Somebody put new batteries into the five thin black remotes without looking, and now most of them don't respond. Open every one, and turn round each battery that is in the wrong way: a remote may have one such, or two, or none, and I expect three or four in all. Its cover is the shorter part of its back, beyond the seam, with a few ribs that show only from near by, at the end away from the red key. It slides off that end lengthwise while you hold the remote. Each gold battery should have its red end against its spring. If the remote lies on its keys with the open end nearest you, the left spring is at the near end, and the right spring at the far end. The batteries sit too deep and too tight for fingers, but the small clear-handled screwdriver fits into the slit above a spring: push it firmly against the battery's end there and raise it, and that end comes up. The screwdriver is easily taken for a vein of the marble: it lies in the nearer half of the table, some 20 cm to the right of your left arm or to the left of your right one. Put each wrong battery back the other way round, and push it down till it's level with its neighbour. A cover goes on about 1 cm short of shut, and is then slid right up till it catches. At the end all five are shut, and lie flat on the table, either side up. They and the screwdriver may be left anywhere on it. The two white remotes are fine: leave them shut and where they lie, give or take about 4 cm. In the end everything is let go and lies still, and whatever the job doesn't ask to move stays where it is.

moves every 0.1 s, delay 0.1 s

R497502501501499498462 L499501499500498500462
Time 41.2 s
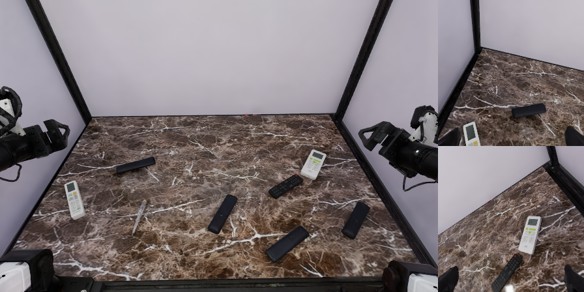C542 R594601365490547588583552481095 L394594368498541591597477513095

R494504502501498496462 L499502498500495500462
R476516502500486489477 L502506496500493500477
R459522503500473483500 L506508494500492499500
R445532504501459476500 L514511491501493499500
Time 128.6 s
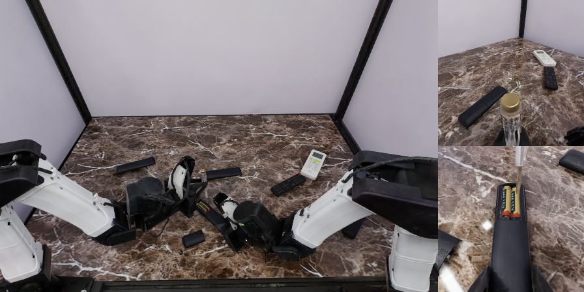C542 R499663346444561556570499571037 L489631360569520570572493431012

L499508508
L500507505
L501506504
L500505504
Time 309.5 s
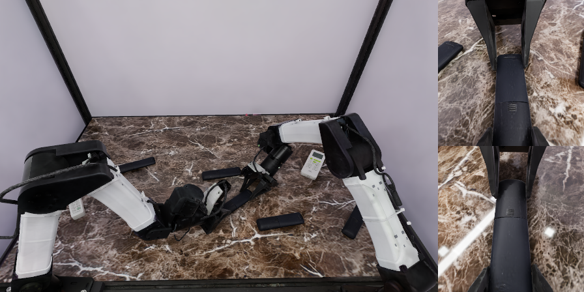C542 R519663370436561453440499580037 L504661359571550550558500418036

R482500479497495503490 L500500500
R481500478496495503490
R482500478496495503490 L500500502
R483500479496495503490
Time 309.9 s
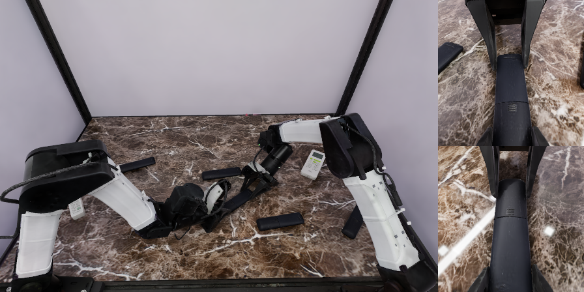C542 R519664370436561453440499580037 L504661359571550550557500418036

R483500479496495503490
R483500478496495503490 L500496502500499500522
R483500479496495503490 L500491502500499500522
R483500479496495503490 L496495500499499502518
R489500485497497502490 L496493498499499502500
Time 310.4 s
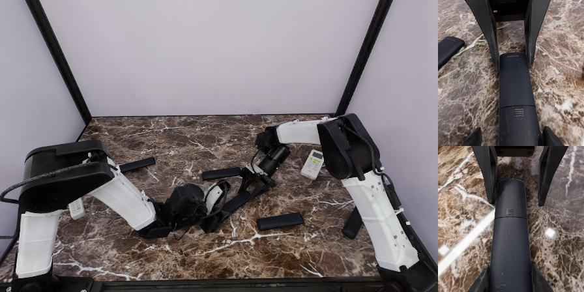C542 R515663366438560450437499577037 L503663358569553549558501418057

R498500493497500502490 L491480495
R501500496497501501490 L487466494
R505489493495500500490 L480449490502496497500
R508478490493500497490 L481433490505493491500
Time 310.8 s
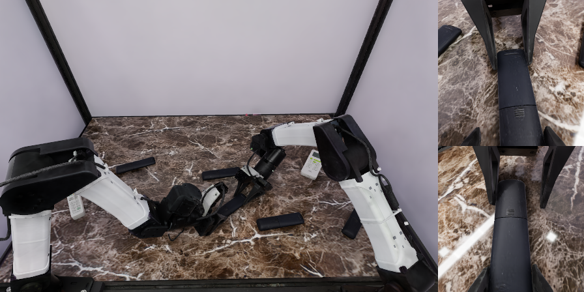C542 R513663365437558449437500577037 L497662353565561545556502417058

R508468502495502497490 L478428486509489484500
R506460517498505497490 L473431485511485480500
R502456541505512499490 L468451474510485478500
R501457558508519499490 L470463466508487477500
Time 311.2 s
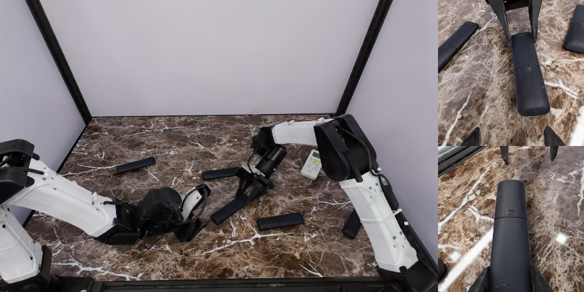C542 R514657366438557447438506578037 L483653344562559552560506420058

R506463570508528499490 L479472468507490477500
R506464581510533500490 L490472474506492476500
R506464590512538502490 L504470487505493476500
R506459596514541505490 L512471495503494477500
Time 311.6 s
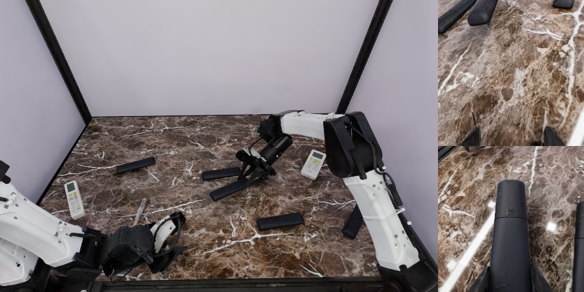C542 R517656382429561463461510592037 L469660330560559554560512420058

R508462591513540507490 L520465503502494477500
R511469584511537508490 L523464506501494478500
R511481572510530508490 L524463506501495478500
R510489564510524507490 L524463506501495479500
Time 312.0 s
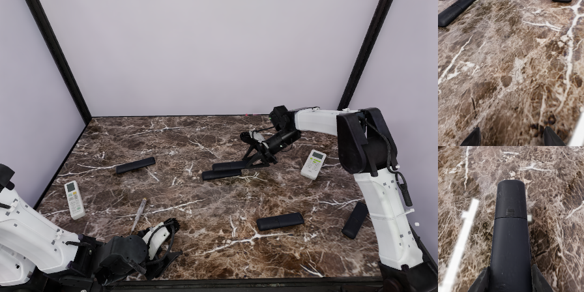C542 R520656401421561490495509599037 L468661329560557555561511422058

R508497554510516506490 L524463505501496479500
R506505547510511505490 L524464505501496479500
R505512536508507503490 L524465505501497480500
R504510530508505503490 L522468504502497482500
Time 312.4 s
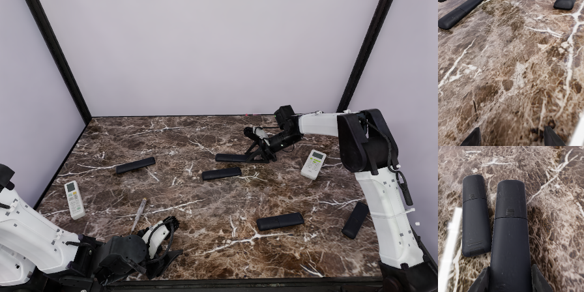C542 R522663408420559499506510599037 L469659330562554557564508423058

R502498528510504503490 L519472503502498485500
R503499525510504501490 L516477502501499488500
R504499523509504500490 L511484501501500492500
R505499522508504500490 L506491501500500496500
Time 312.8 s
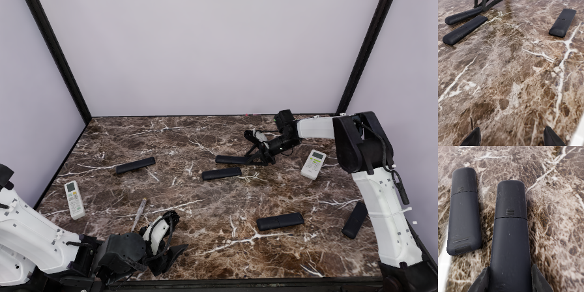C542 R522663410418557501506507600037 L474652331567546559566501424058

R505499520507504499490 L502497500
R505499520507504499490
R505499519506504499490 L499502500
R505499519506504499490 L499503500
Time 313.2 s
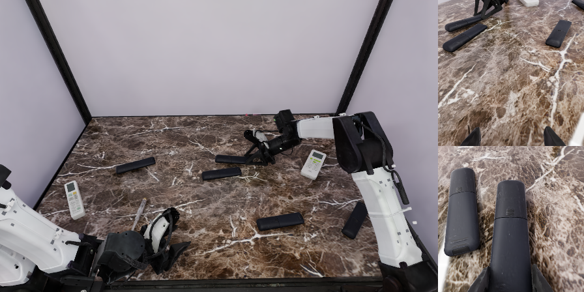C542 R522663411418557501506507600037 L475651331568544559566500425058

R505499518506504499490 L499503500
R505499516505503499490 L499503500
R505499511504502499490 L499503500
R503498507 L499502499
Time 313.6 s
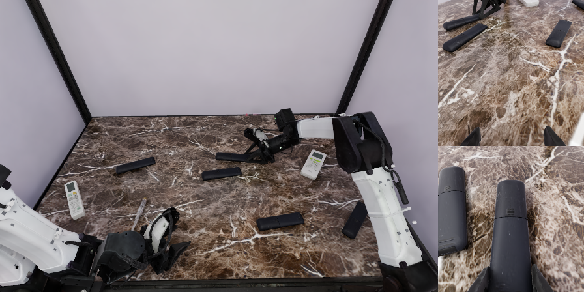C542 R522663414418557506509502600037 L475651331568544559566500425058

R502498503 L499502499
R502498502 L499502499
R502498501
R501498501
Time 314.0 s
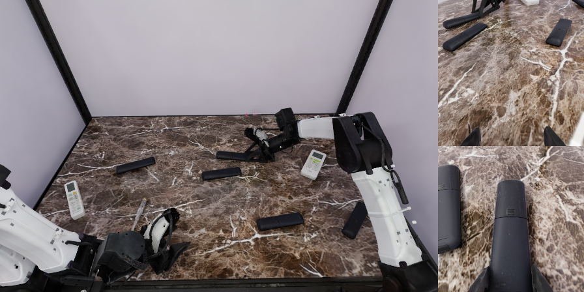C542 R523663415418557507509501600037 L474651331567545559566501425058

hold
R501498500
R500498499
R500498498
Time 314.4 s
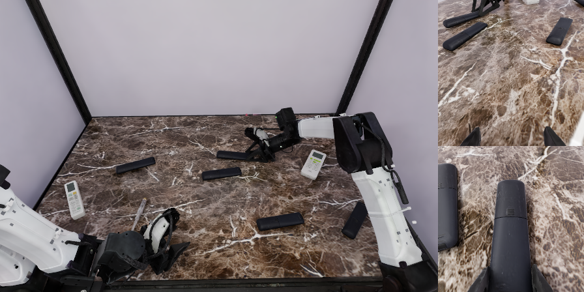C542 R523663416419558508510501600037 L474651331567545559566501424058

R499498497
R499498497
R499498497
R499498497
R499498497
R499498498
R499498498
R499497498499500501521
R499496498499500501521
R503489494498499500520
R508482492498499499500
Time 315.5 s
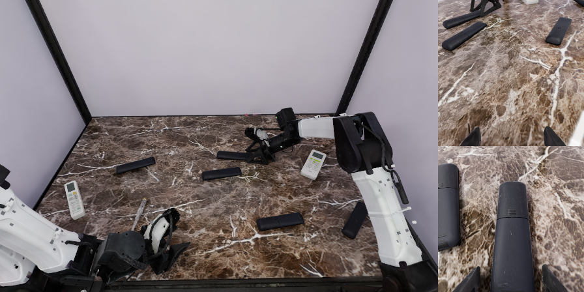C542 R523663415418558507509502600057 L474652330567545558565501424058

R519470488496502498500
R529458486495506496500
R542451475489516492500
R551449466484524488500
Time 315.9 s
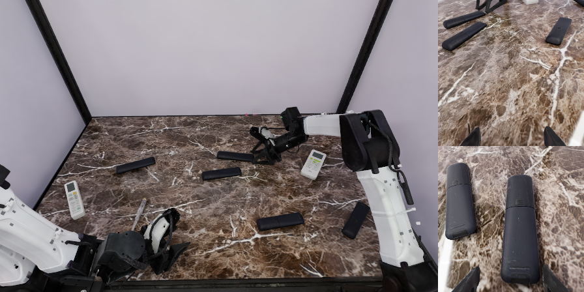C542 R531658410421561505514511598057 L474652330567545558565501424058

R557454454477534484500
R560461449473541481500
R562471445470547479500
R563478444470552479500
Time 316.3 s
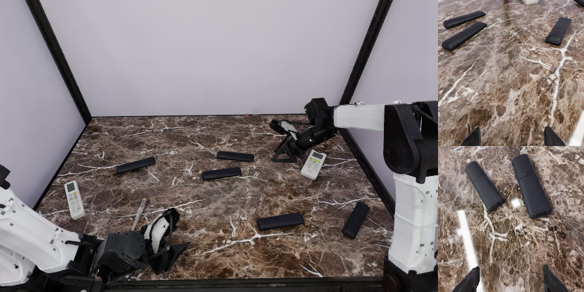C542 R549644394434575512547528583057 L474652330567545558565501424058

R562485445472555479500
R562489444473558479500
R561494448477560479500
R561498450480562479500
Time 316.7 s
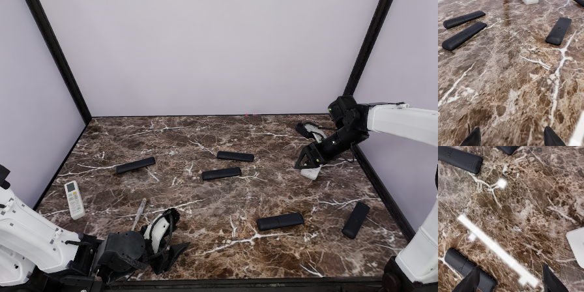C542 R566638377458589518585532541057 L474652330567545558565501424058

R561506451484563480500
R561510451488564480500
R561516454493565480500
R560519456497566480500
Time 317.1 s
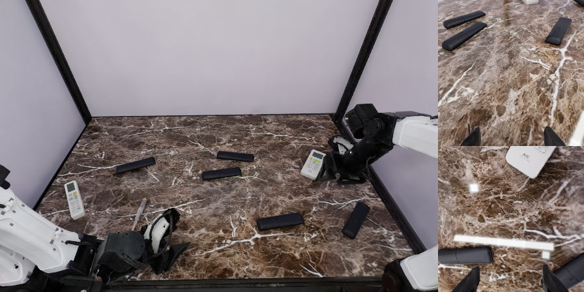C542 R581640360485597518597518484057 L474652330567545558565501424058

R553526461501558481500
R547530464503551483500
R534530473503535486500
R523526483503523489500
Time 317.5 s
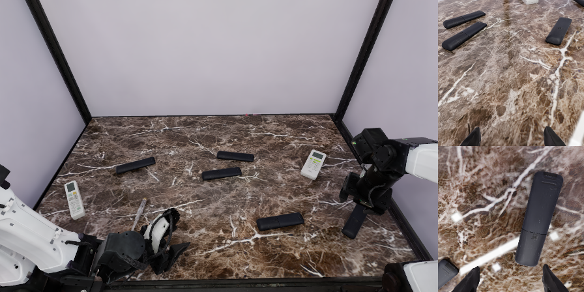C542 R593649345509599513580501440057 L474652330567545558565501424058

R514515497504513492500
R509507504505507494500
R507501508506504495500
R506501507505503495500
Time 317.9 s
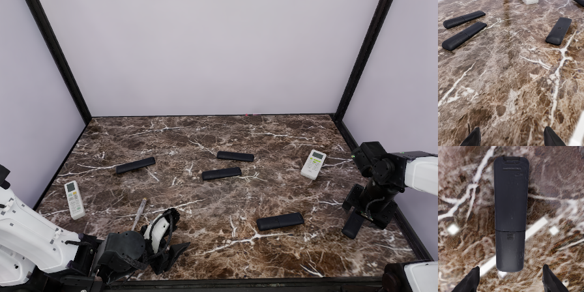C542 R595652343513598512575498434057 L474652330567545558565501424058

R506501505504503495500
R506501504504502495500
R505501504503502496500
R503501503503501497500
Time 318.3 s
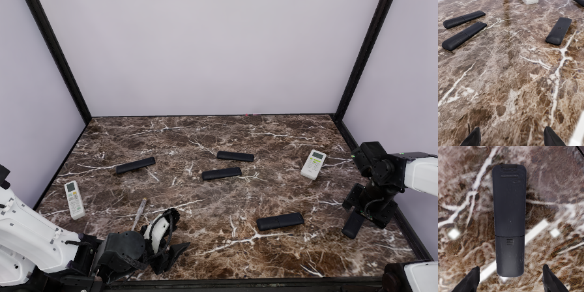C542 R597653343516598513573497432057 L474652330567545558565501424058

R501499503
hold
hold
hold
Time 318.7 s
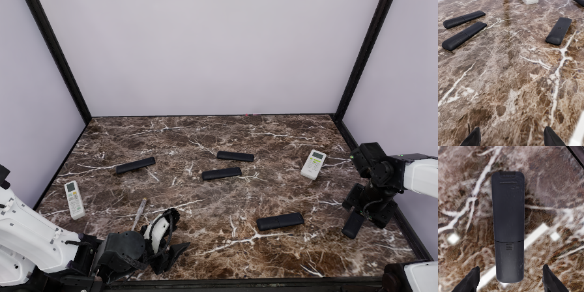C542 R597653344518597516572498431057 L474652330567545558565501424058

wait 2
R499504504501498501500
R499509508502497501500
R499515509502497501500
R500520509502497501500
R500523506500497501500
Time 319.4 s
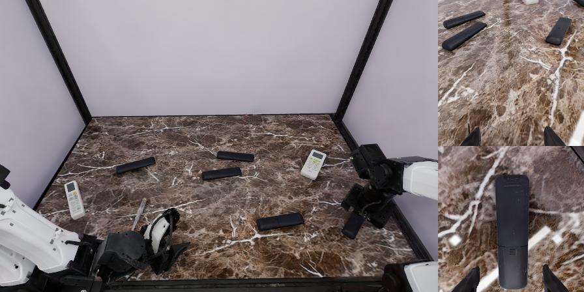C542 R597656346518597518573499432057 L474652330567545558565501424058

R500524503
R500520501498498501500
R501517498497499501500
R501511500
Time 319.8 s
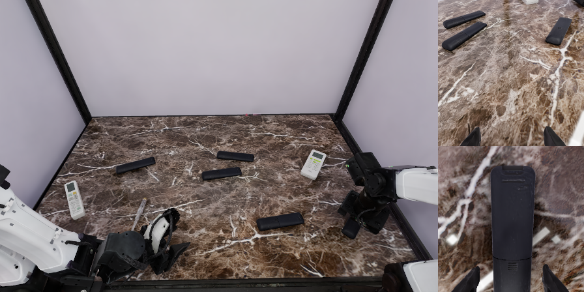C542 R597662345518597517574498433057 L474652330567545558565501424058

R501507500
R501504500
R501504499
R501504499
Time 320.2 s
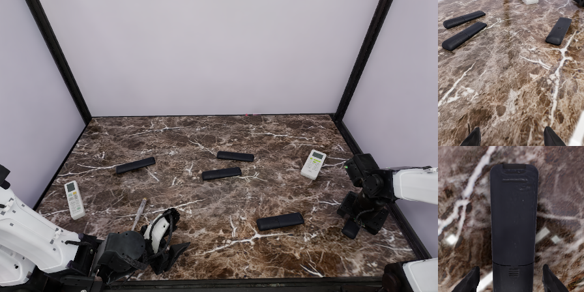C542 R597663345518597517574498433057 L474652330567545558565501424058

R501504498
R500503498
R499502498
R499501499
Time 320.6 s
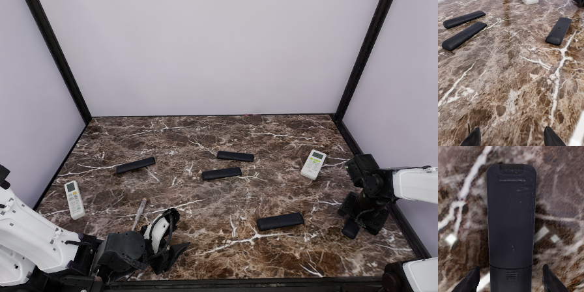C542 R597663345518597516574497433057 L474652330567545558565501424058

hold
hold
hold
hold
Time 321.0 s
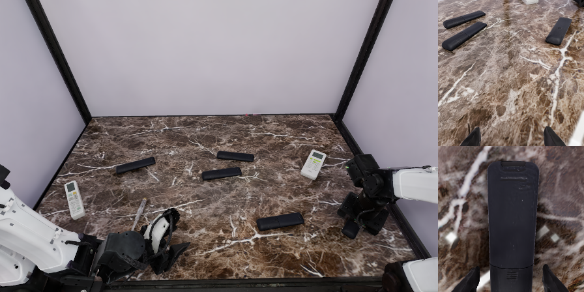C542 R597664345517597515575498434057 L474652330567545558565501424058

R502499503
R504498505501500499500
R506498507
R506497509501501500500
R504497509
R502496509
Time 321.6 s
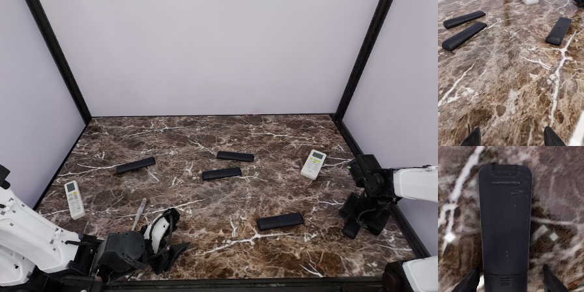C542 R599664345517598514574497433057 L474652330567545558565501424058

R500496508
R500496508
R500496508
R500496507
R500496507
R500496507
R500496507
R500496507
R500496506
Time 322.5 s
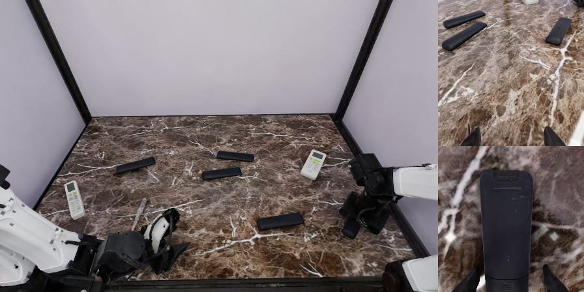C542 R599664346517598514574497433057 L474652330567545558565501424058

R500496505
R500496504
R500496503
R500498501
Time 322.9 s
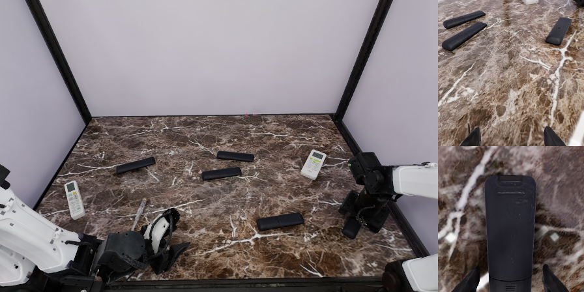C542 R599664347517597515574497433057 L474652330567545558565501424058

R500498500
hold
hold
hold
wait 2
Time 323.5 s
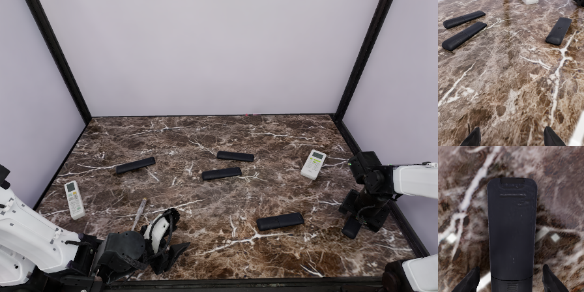C542 R599663347517597516574498433057 L474652330567545558565501424058

hold
hold
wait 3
R501500500500500499460
R501500500500500499460
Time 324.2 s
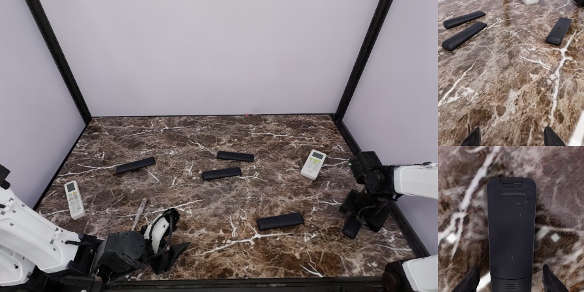C542 R599663347517597515574498433043 L474652330567545558565501424058

R501500500500500500460
R500500501500500500463
R501495493497501499463
R501490486494502499463
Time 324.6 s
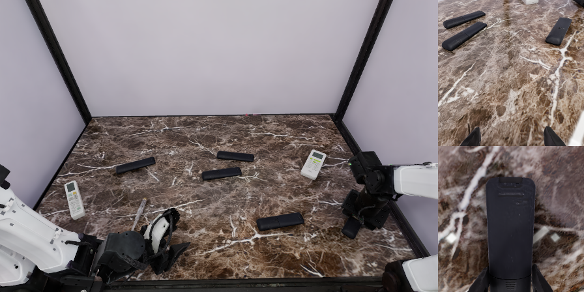C542 R599663347517597515574497433037 L474651330567545558565500424058

R494478490496505499490
R487468495499508500490
R470466500501510500490
R456469501501512501490
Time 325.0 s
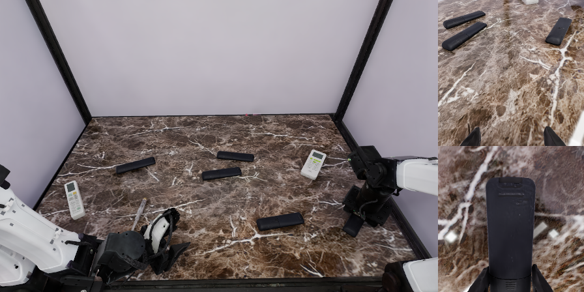C542 R595655347517598514572497430037 L474651330567545558565500424058

R439478499498511501490
R430484499496511501490
R425492499495510500490
R425495499496511499490
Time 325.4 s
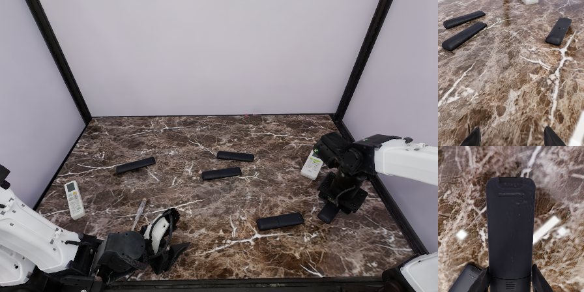C542 R572647350514598514571500430037 L474651330567545558565500424058

R425498499497511497490
R426501499497511496490
R427505499498510494490
R429508498499510493490
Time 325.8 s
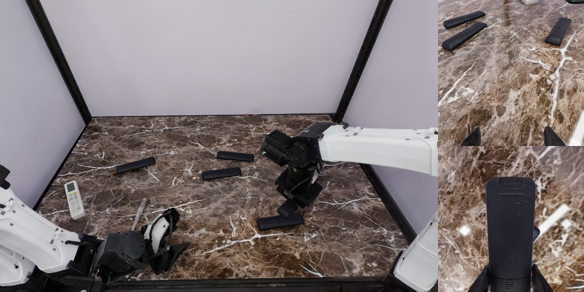C542 R544646352515598512569499427037 L474651330567545558565500424058

R430511498500509492490
R430514498500508492490
R436519499501506493490
R442523499501504494490
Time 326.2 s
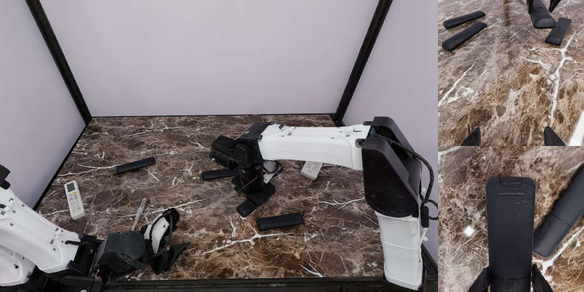C542 R517649355517598513566499424037 L474651330567545558565500424058

R459526499501503495490
R469526499501502496490
R486526497500502496490
R495525497500501496490
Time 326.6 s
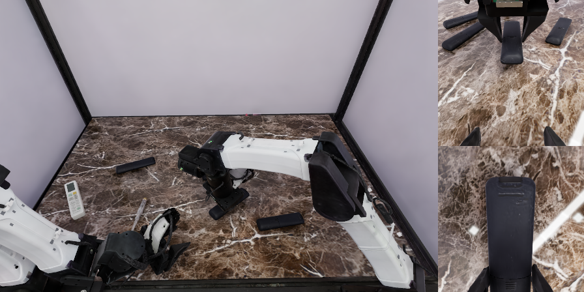C542 R502657356516598514565500424037 L474651330567545558565500424058

R502522495499501495490
R503519495500500495490
R504517494500500495490
R504514494500500496490
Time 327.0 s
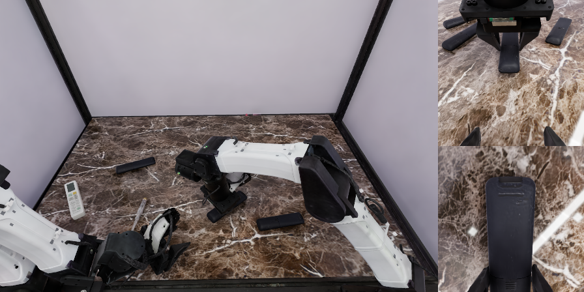C542 R502660356518597514564499423037 L474651330567545558565500424058

R504512494500500496490
R505512494499500496490
R506512494499500495490
R506512494499500495490
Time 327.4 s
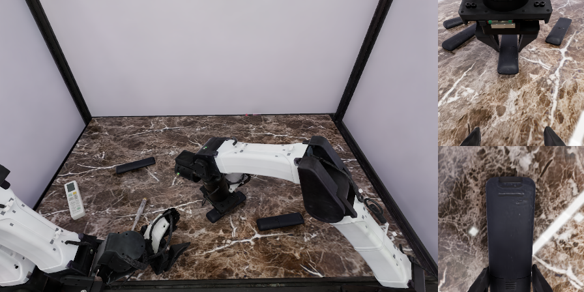C542 R502660356517597514564500423037 L474651330567545558565500424058

R506512494499500495490
R506510494499500496490
R505506496
R503501499
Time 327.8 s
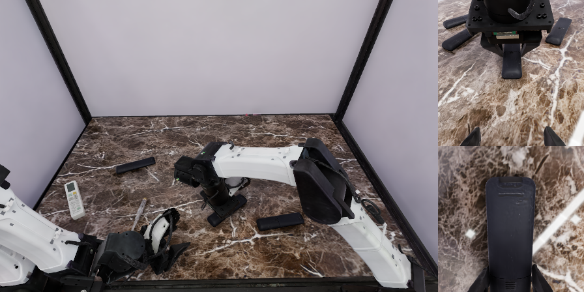C542 R503663355521597513564497423037 L474651330567545558565500424058

hold
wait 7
R500499501500500500531
R500499501500500500531
R500499501500500500529
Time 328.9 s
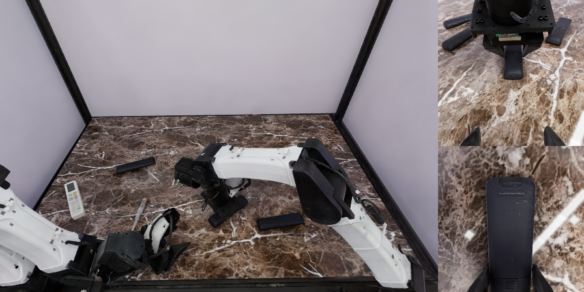C542 R503663355522597514564497423065 L474651330567545558565500424058

hold
hold
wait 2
R504489496496496498500
R509479491493493495500
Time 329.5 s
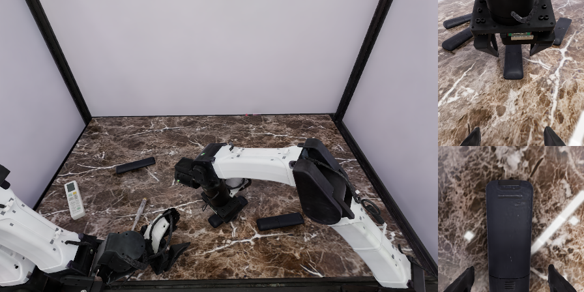C542 R504663355522597514564496423066 L474651330567545558565500424058

R509469491485479496500
R508465491478467498500
R508467493471455502500
R510469495467448505500
